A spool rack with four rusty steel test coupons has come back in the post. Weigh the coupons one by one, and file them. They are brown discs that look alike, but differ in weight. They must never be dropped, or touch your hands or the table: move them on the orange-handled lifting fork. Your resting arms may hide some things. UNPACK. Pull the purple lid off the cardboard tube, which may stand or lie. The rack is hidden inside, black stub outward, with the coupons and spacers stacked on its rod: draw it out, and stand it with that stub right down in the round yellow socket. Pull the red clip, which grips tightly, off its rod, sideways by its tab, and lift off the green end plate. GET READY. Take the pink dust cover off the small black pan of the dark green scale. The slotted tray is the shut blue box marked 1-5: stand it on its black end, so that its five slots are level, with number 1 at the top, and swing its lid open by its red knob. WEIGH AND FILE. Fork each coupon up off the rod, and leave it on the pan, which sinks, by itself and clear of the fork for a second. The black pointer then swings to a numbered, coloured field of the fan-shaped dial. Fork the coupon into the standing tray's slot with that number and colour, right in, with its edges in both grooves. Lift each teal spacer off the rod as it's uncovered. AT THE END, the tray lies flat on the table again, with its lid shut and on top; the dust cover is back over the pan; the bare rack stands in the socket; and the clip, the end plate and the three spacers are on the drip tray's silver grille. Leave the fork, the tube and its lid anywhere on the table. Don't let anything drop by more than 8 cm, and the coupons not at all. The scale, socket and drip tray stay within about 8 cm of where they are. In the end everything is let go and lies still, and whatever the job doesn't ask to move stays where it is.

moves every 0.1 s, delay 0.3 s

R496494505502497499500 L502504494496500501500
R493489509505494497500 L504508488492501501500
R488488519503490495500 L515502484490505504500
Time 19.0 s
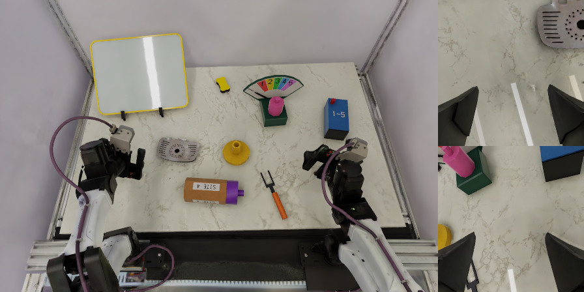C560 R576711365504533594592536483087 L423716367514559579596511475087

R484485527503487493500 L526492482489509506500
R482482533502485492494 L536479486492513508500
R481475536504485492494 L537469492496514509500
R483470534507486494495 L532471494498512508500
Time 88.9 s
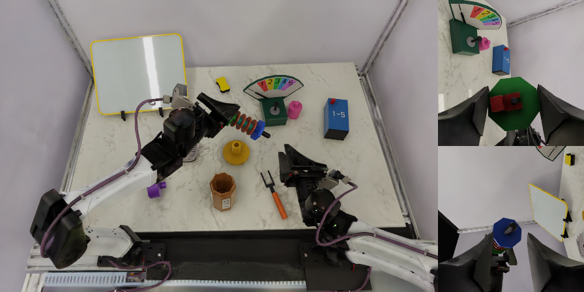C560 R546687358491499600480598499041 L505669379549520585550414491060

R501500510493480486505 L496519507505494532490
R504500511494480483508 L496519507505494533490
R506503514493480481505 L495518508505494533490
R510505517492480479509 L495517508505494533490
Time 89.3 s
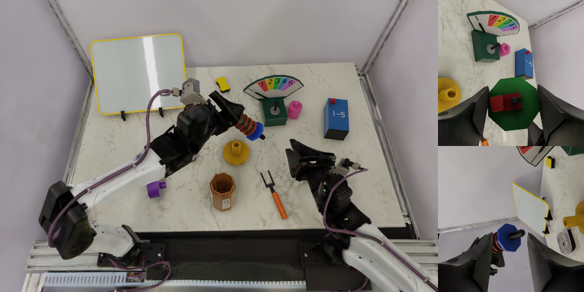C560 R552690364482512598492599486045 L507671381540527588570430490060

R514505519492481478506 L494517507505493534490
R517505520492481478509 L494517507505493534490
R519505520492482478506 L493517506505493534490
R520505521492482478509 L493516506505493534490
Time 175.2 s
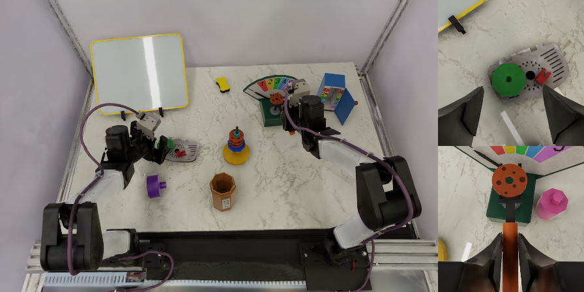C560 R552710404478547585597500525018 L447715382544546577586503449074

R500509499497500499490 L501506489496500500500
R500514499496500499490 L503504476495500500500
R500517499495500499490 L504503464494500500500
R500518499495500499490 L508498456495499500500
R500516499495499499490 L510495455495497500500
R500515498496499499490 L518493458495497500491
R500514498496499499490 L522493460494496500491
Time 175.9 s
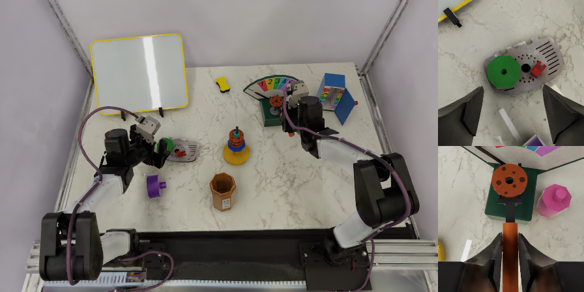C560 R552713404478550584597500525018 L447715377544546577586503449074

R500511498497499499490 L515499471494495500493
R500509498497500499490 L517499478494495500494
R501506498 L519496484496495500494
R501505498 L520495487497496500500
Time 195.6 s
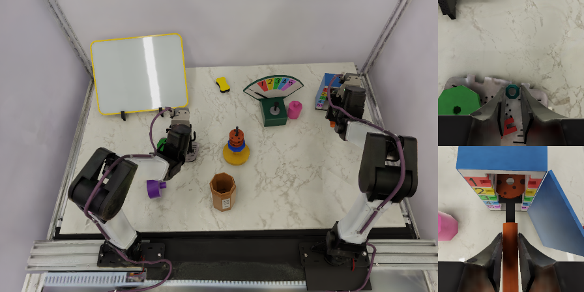C560 R598720418512552585599501486018 L465729395501550587600500499017

L492507495
L495502498
L498499501
L499499501
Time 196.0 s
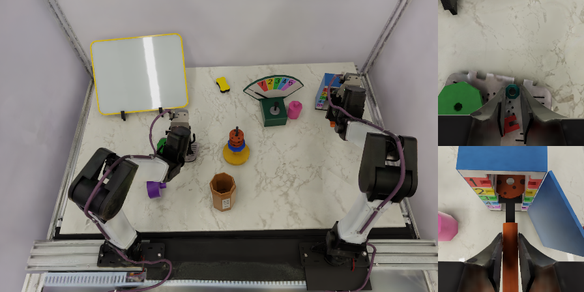C560 R598720418512552585599501486018 L463731393499550586600501500017

hold
hold
hold
hold
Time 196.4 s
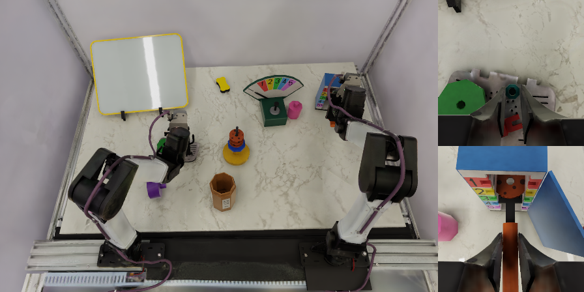C560 R598720418512552585599501486018 L462730393499549587600501501017

R500503500 L500501499499501500514
R500506500499500500490 L500501499499501500514
R500506499 L501501499499501500513
R500505498 L501501499
R500503497 L502498499500501500500
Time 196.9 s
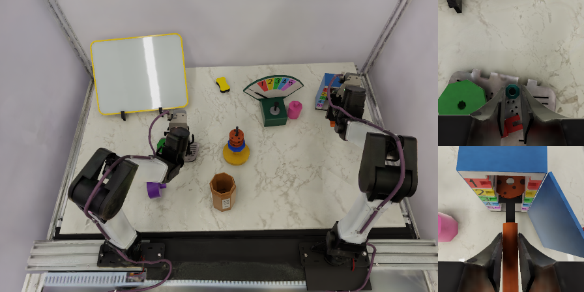C560 R598720418512551585599501486018 L462730393498549587600501502029

R500502497 L502495500
R499503497 L502491499501501499500
R499503496 L502486499502501498500
R499503496 L500482497501501499500
R500503495 L499477494499500500500
R499502495 L496470486499500500500
R499502495 L494464479501500499500
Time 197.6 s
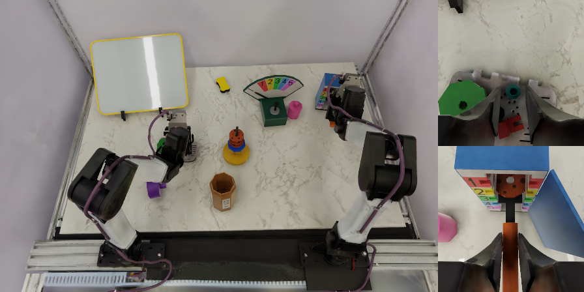C560 R598720418512552585599501486018 L462729393498549587600500502030

R499502494 L496462479503501498500
R499503494 L497467479504501498500
R499502494 L498484485
R499502494 L500497489
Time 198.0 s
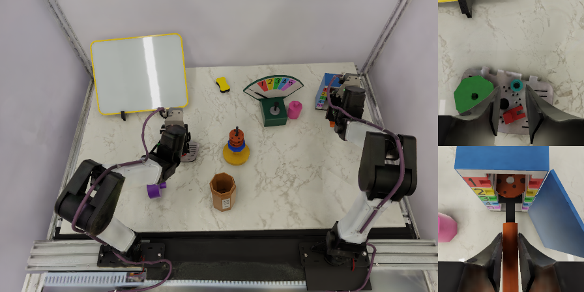C560 R598720418512552585599501486018 L460721390499548588600499502030

R500499496 L501503492
R500496497 L502502494
R499495496 L502501495
R499495493 L502499496
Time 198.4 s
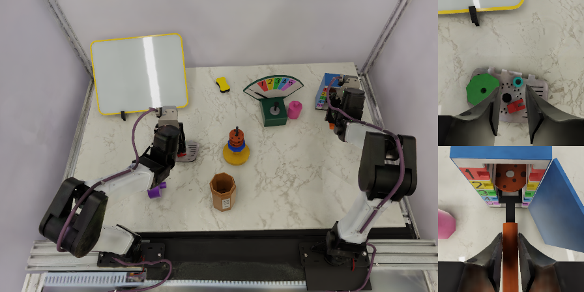C560 R598722417511553584599501486018 L459715387500545589600497502030

R497498482 L501498498
R496501472498500500490 L500497499
R495501464 L500497500
R495499463
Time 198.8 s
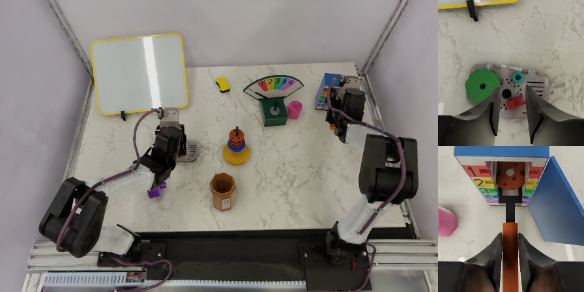C560 R597721415512552585599501486018 L460716386500546589600498501030

R491502461498498500490
R487506459497495501490
R489507471497496501490
R481506474496492501490
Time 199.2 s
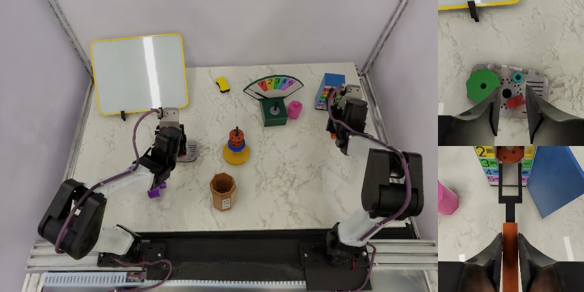C560 R596720404512552584599501486018 L460715386499546589600498502030

R472505476496488500490
R464506471495485500490
R457506467494483500490
R456505467494483501490
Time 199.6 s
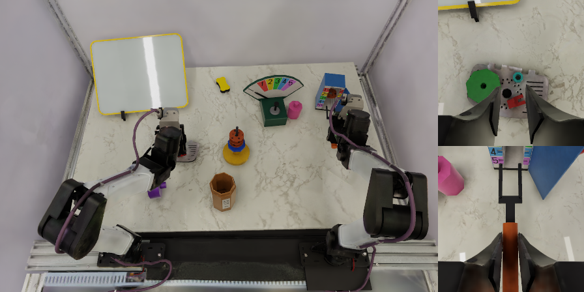C560 R593718395509551585599501489018 L460715386499546589600498502030

R458507467494483501490
R458509465493483500490
R459510464493483500490
R460509465493484500490
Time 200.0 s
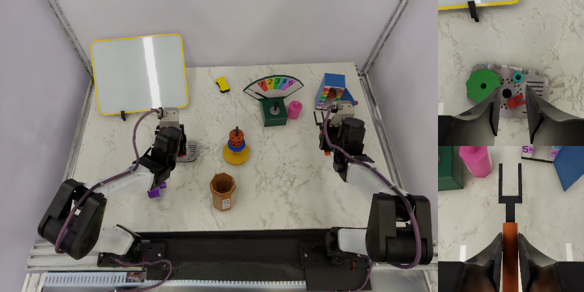C560 R583716387498550586600501502018 L460715386499546589600498502030

R460508465494484500490
R460508465494484499490
R462509466493485499490
R463509467493485499490
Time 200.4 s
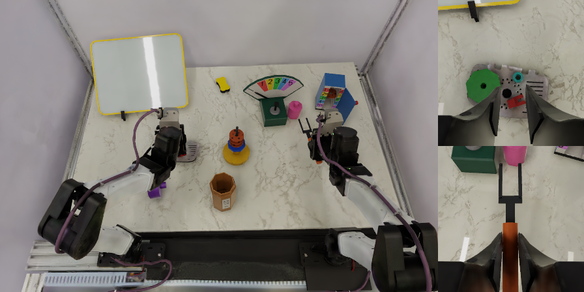C560 R570713377483549585598501519018 L460715386499546589600498502030

R464509467493485498490
R466510468493486498490
R466508468494487498490
R466507469495487498490
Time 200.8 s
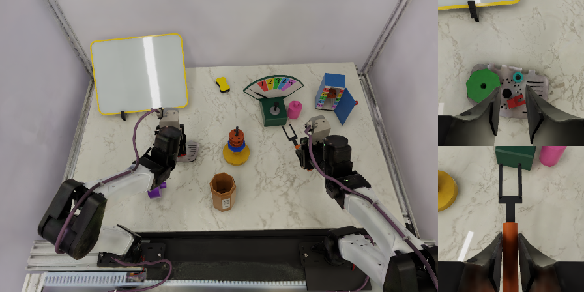C560 R557710369469548582594500535018 L460715386499546589600498502030

R468507470495488498490
R468505476496489499490
R472504483496492499490
R475503489497493500490
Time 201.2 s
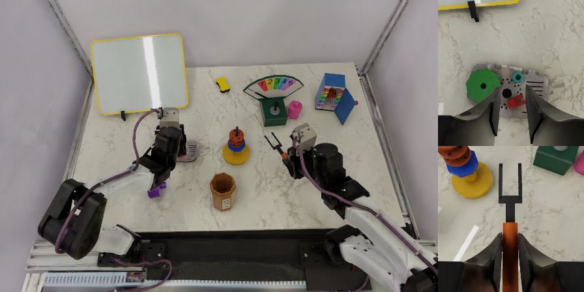C560 R547707361456546577587500550018 L460715386499546589600498502030

R478501494498495500490
R481498497499496500490
R484495500500497501490
R486496504499499501490
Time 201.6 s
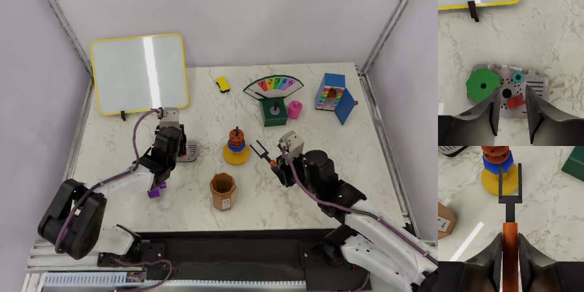C560 R538707355447546571580499560018 L460715386499546589600498502030

R489498508498500500490
R488500510497500499490
R488499510497500499490
R489494509
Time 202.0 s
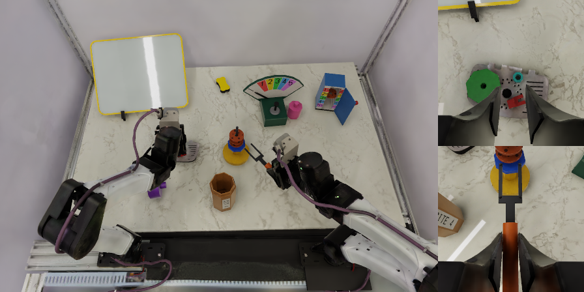C560 R535708354445546569578499563018 L460715386499546589600498502030

R490491508
R491491507
R491491507
R491492507
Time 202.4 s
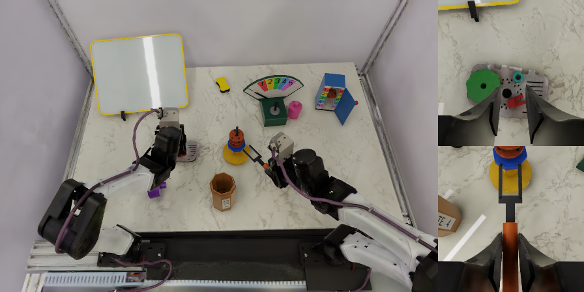C560 R534710355446550567578500563018 L460715386499546589600498502030

R491492506
R491492506
R491492506
R491492507
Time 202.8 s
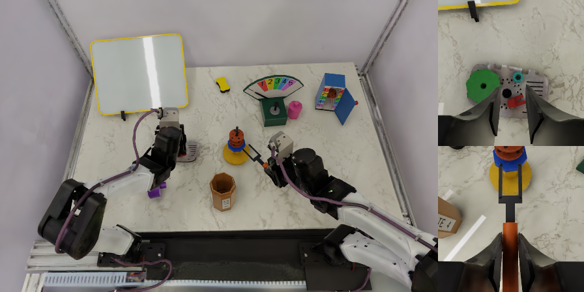C560 R533710356446550567578500563018 L460715386499546589600498502030

R493493506
R496496504
R498499502
R498499502
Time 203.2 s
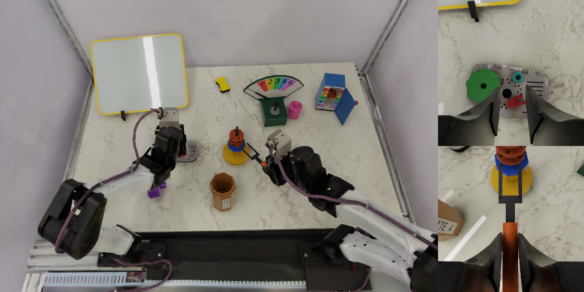C560 R531708357445550567577500563018 L460715386499546589600498502030

R498499502
R498499502
R499499501
hold
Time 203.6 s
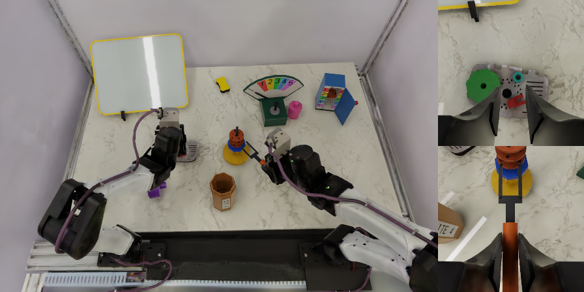C560 R531708357445550567578500563018 L460715386499546589600498502030

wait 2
R499500501
R498499503
R497499503
R498499503
R499499502
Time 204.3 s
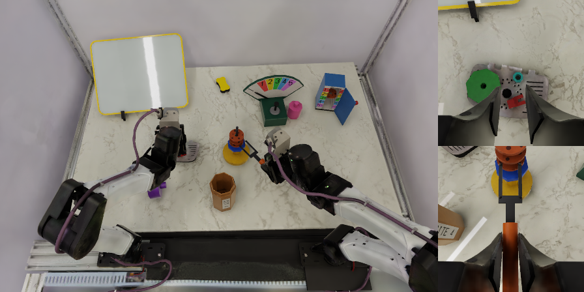C560 R531708358445549567578500563018 L460715386499546589600498502030

R499500501
R499500501499500499490
hold
R499500501
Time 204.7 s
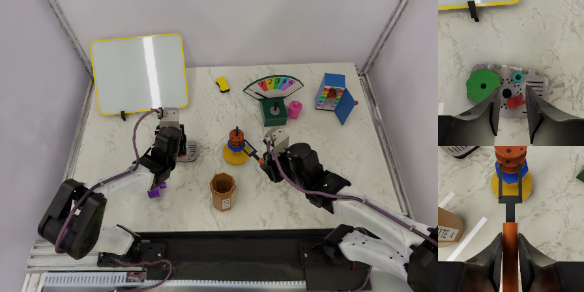C560 R530708358445549567578500563018 L460715386499546589600498502030

hold
R501504499
R501503499
R500503500
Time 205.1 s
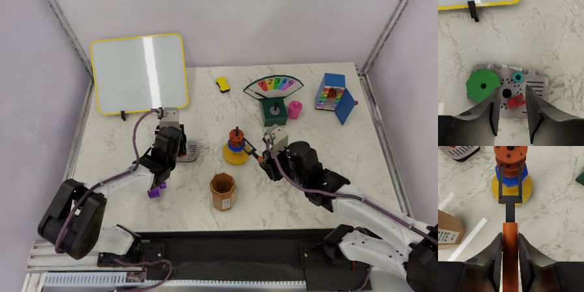C560 R529707359445549568578500563018 L460715386499546589600498502030

hold
hold
hold
R500500500
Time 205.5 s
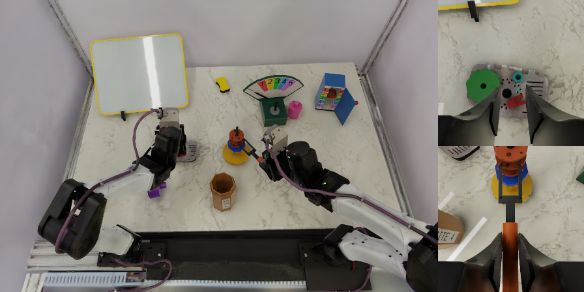C560 R529707359445550567578500563018 L460715386499546589600498502030

R499500501
hold
hold
R496499505499500499490
R493498509
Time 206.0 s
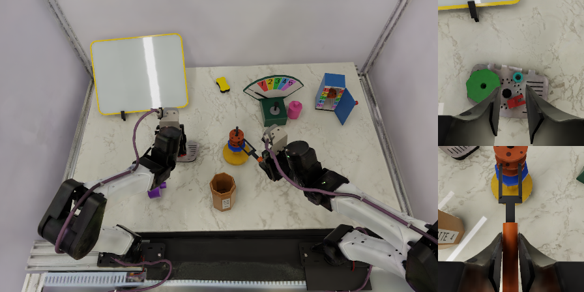C560 R529708359446550567578500563018 L460715386499546589600498502030

R489497514498500499490
R489497514
R492498510
R493498509499500499490
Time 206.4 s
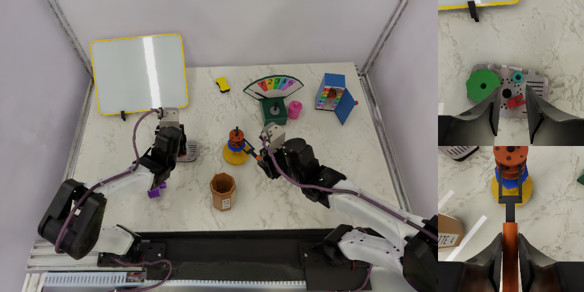C560 R528707361446552567578500563018 L460715386499546589600498502030

R494499508
R493499509
R495500507
R495500506499500499490
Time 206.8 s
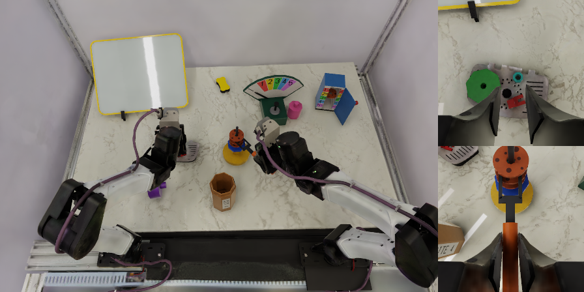C560 R525707365447553566578500563018 L460715386499546589600498502030

R494499508
R494498509
R496500506
R498501503
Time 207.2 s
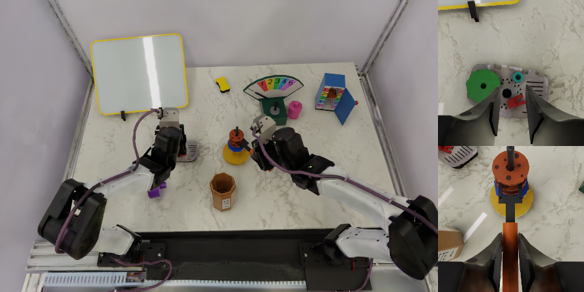C560 R523707367447555565578500563018 L460715386499546589600498502030

R499499502
R499498502
R499498502
hold
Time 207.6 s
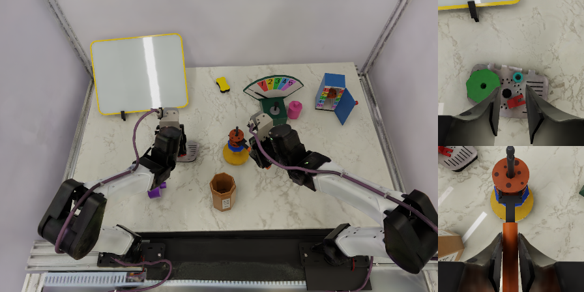C560 R522707368448555565578500563018 L460715386499546589600498502030

hold
hold
hold
hold
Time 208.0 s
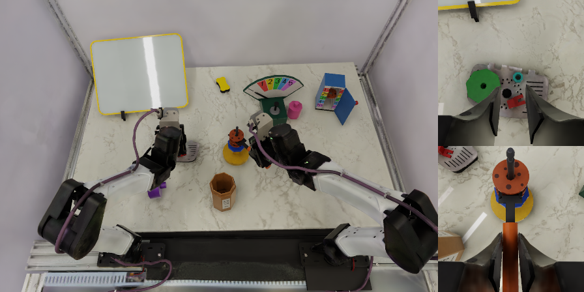C560 R522707369447555565578500563018 L460715386499546589600498502030

R500490500502500502490
R500481500504500504490
R501474500506500505490
R501468499508500506490
R501465499508500507490
R501465499508500507490
R501467499508500506490
R501470499507500506490
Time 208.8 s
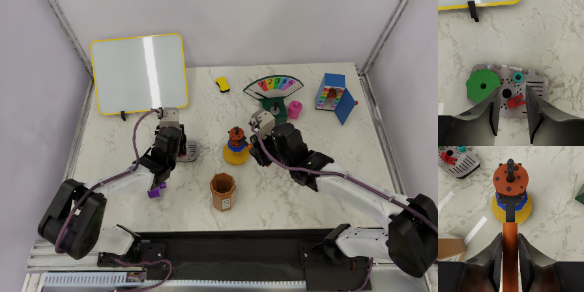C560 R522702369446551567578500563018 L460715386499546589600498502030

R501480500505500504490
R500489500502500502490
R500494500
R500494500
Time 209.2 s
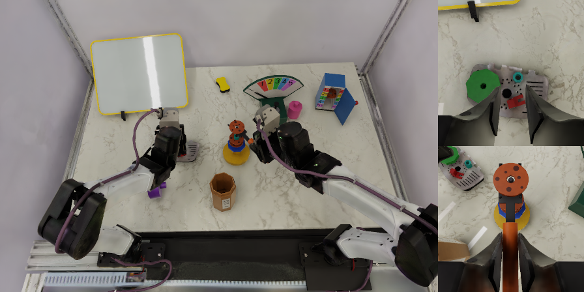C560 R522695369444544570578500563018 L460715386499546589600498502030

R500495500
R500496500
R500497500
R500497500
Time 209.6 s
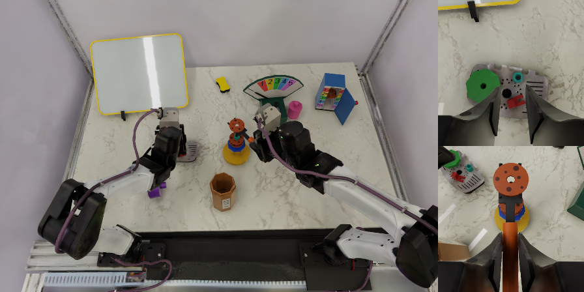C560 R522693369443543570578500563018 L460715386499546589600498502030

R500497500
R501498500
R501498499
hold
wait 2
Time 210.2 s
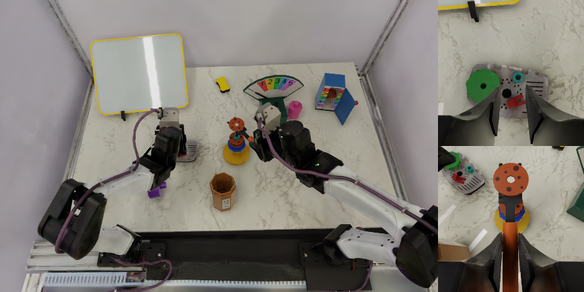C560 R522693369443543570578500563018 L460715386499546589600498502030

hold
hold
hold
hold
hold
